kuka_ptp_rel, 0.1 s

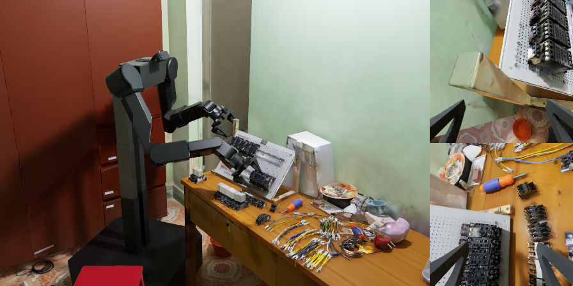R joints -33 10 36 -74 -73 -51 13, 594 -133 105, 77 3 -64, -41 -74 -53, 82. L joints -5 -19 -5 125 2 -14 -66, 373 216 205, 78 -3 -62, -35 -85 -39, 99. Camera 970 -1741 874, -31 89 -34, 94 33 0

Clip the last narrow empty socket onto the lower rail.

R: PTP_REL {A1 -1.36, A2 0.74, A3 1.19, A4 1.92, A5 0.46, A6 0.20, A7 0.80}
R: GRIP(64.4)
